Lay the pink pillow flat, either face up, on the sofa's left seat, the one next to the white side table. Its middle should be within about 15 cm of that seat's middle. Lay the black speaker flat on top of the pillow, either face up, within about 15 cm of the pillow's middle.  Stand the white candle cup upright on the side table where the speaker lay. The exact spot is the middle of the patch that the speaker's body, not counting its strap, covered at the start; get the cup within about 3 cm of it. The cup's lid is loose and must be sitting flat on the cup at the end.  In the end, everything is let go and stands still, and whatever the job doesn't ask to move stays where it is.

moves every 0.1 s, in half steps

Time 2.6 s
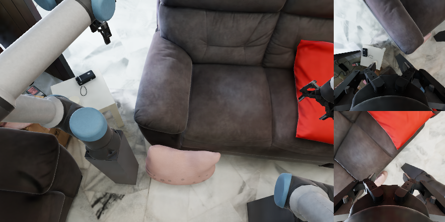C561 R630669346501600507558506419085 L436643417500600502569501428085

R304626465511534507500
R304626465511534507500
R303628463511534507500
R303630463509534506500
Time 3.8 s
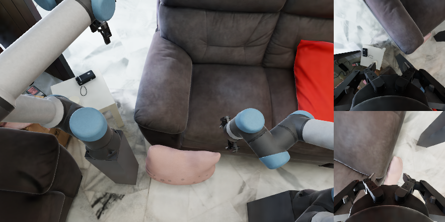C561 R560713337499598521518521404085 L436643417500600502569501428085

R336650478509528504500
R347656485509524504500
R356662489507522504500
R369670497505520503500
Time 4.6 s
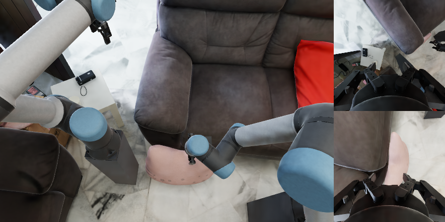C561 R527753336500596526501526404085 L436643417500600502569501428085

R425700520502508501500
R439686519
R449672520
R465638516
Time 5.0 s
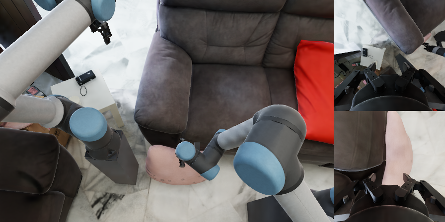C561 R519775339500596527498527404085 L436643417500600502569501428085

R476608512
R486572507
R493546502
R498526499
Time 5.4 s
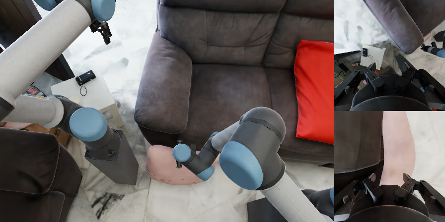C561 R516784341501596527497527404085 L436643417500600502569501428085

R501514498
R501508496
R503506497
R503504497
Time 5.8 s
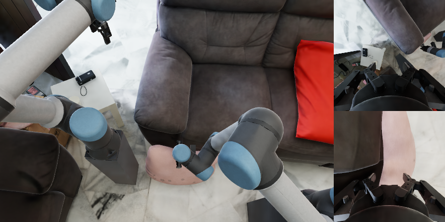C561 R516786341501596527498527404085 L436643417500600502569501428085

R503504497
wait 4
R499508502
R500516506
R499536510
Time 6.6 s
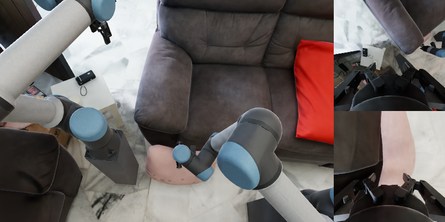C561 R516787340501596527498527404085 L436643417500600502569501428085

R498552516
R496570522498500501500
R495584526
R496582524
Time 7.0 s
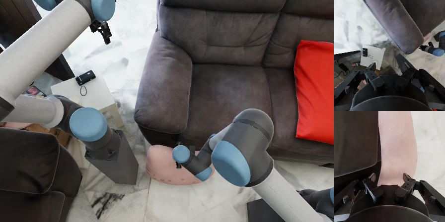C561 R516795342501596526498527404085 L436643417500600502569501428085

R497576520
R498558516
R499544512
R499528510
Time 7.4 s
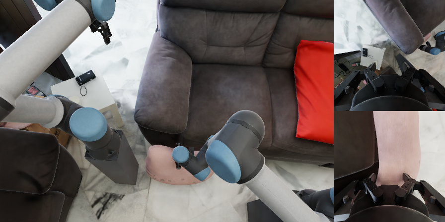C561 R516802344501597526498526403085 L436643417500600502569501428085

R498516508
R500510506500500500460
R498506506500500500460
R498502506500500500460
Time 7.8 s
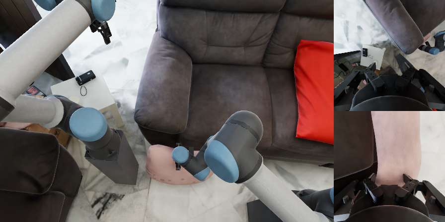C561 R516804344501597526498526403085 L436643417500600502569501428085

R498502506
R499500504500500500460
R501500502498500499460
R502500501498500499460
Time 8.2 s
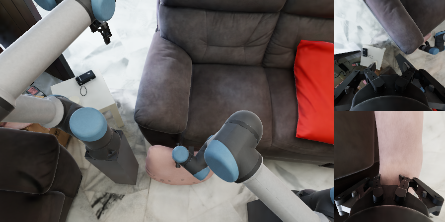C561 R516804345501597526498526404040 L436643417500600502569501428085

R502502499498500499460
R501500498500500500466
R501500498500500500467
R501500498500500500468
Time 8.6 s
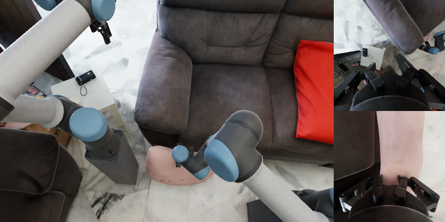C561 R516804345501597526498526403032 L436643417500600502569501428085

R501500498500500500468
hold
R501488490
R502476484
R505442464
R506412446
R508386432
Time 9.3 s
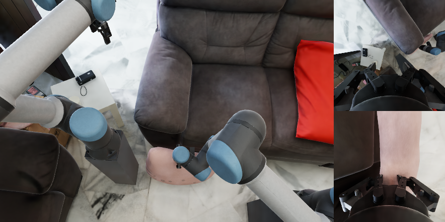C561 R517799341501597525498525403030 L436643417500600502569501428085

R507370425
R505382433502500501471
R505398443502500501473
R502428461502500501473
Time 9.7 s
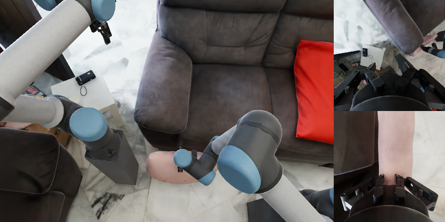C561 R518786333501597525498525403027 L436643417500600502569501428085

R500452475502500501473
R499470487
R498480493
R497488497
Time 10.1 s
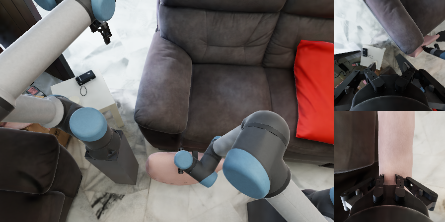C561 R518782331501597525498525403026 L436643417500600502569501428085

R498494499
hold
hold
R499504502
R499504502
R499504502
R499504502
R499504502
R499504502
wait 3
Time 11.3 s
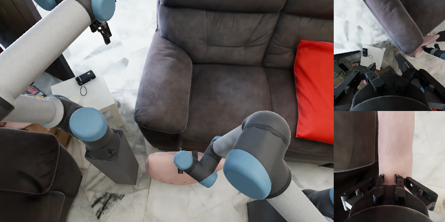C561 R518782331501597526498526403026 L436643417500600502569501428085

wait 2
R507486498
R514472495
R527432493498502501490
R540394490496502501490
R555352486494504500490
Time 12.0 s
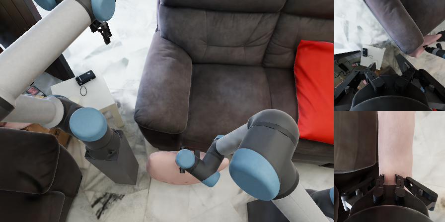C561 R520775330501597525497525403026 L436643417500600502569501428085

R567322482494506500490
R575302480494506500490
R580290478494506500490
R585286477492506500490
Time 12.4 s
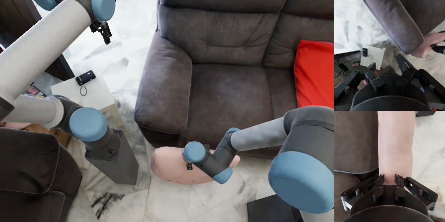C561 R528753329502598522495522403026 L436643417500600502569501428085

R585284475492506500490
R587284475492506500490
R587282475492506500490
R587282475492506500490
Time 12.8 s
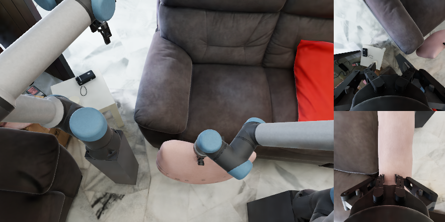C561 R537730327503598519493519402026 L436643417500600502569501428085

R588284473492506500490
R587286475494506500490
R587290477496506501490
R584298489498506499490
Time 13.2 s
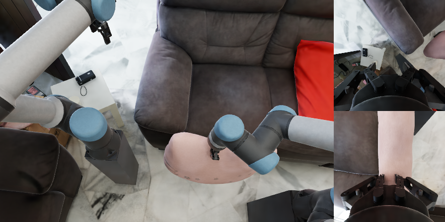C561 R548702324503599515490515402026 L436643417500600502569501428085

R583306499502506501490
R581324515508506500490
R579340531513506499490
R576362551521504499490
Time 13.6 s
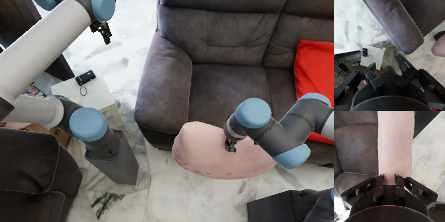C561 R558681325504598517488517402026 L436643417500600502569501428085

R575380569527504499490
R571404593534504496490
R570422611542504497490
R568448636550502497490
